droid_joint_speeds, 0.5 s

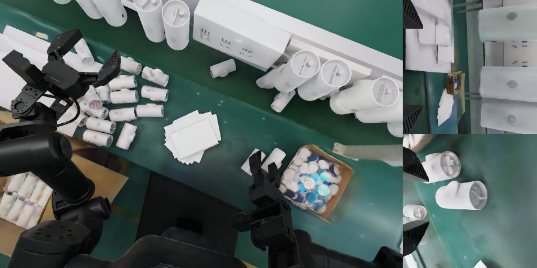R joints -13 -71 80 -154 110 32 87, 278 -183 85, 68 -6 -73, 40 86 30, 63. L joints 3 13 34 -144 7 62 -43, 485 342 264, 94 -25 -25, -26 -97 -2, 108. Camera 264 29 764, 7 2 -100, 23 -97 0

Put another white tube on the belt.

[0.17, -0.03, 0.12, -0.01, 0.29, 0.12, -0.07, 0.40, 0.00, 0.00, 0.00, 0.00, 0.00, 0.00, 0.00, 0.00]
